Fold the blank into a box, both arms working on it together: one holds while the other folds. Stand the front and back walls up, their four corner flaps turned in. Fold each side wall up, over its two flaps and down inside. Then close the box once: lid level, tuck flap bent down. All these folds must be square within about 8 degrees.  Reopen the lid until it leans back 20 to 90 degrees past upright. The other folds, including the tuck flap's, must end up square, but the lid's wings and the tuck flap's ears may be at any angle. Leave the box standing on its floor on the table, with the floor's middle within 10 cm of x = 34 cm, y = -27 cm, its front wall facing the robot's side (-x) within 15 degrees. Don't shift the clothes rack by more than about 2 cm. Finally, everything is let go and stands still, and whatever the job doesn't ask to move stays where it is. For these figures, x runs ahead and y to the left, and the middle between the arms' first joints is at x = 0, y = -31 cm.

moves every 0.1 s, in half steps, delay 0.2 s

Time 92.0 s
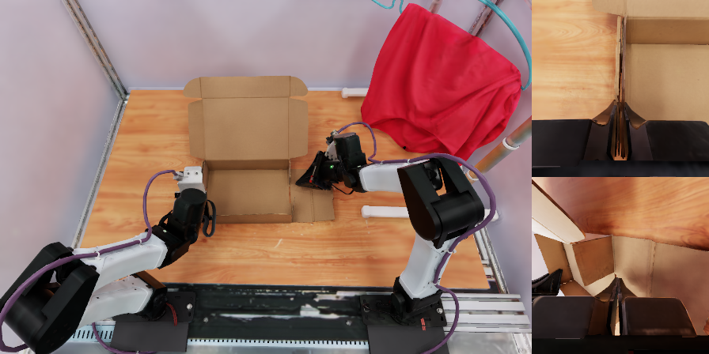C560 R519710368436564541570571498000 L448704352496549587600501503008

R520476447505494503500 L502512492
R518476460505494503500 L502512492
R514480469505496503500 L502512492
R514482471505496503500 L502512492
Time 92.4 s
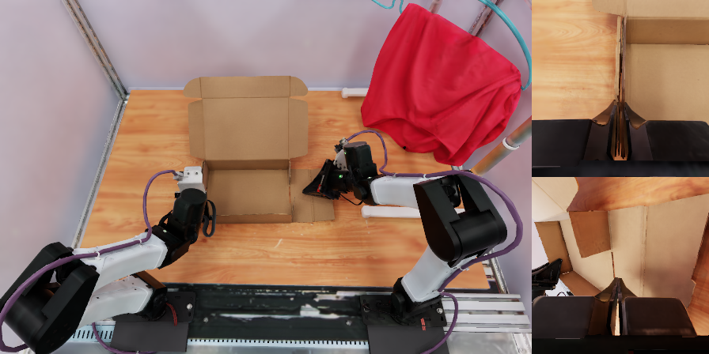C560 R523707359436564543570572497000 L448704352496549587600501503008

R512484472505496503500 L502512492
R510484480505496503500 L502512492
R509484482505496503500 L502512492
R508484484505496503500 L502512492
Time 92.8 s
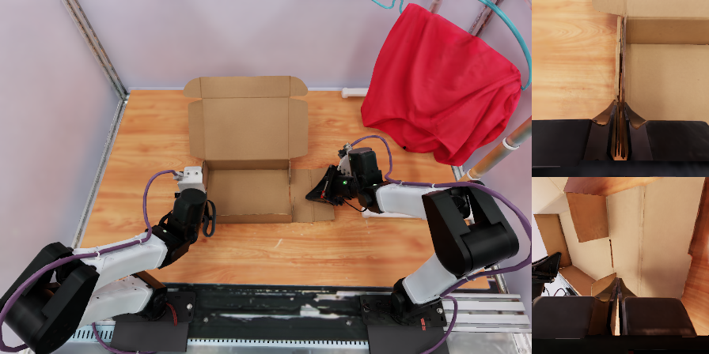C560 R525707355436564543570572497000 L448704352496549587600501503008

R508484484505496503500 L502512492
R507484486505496503500 L502512492
R506486492505496503500 L502512492
R504488496504496502500 L502512492
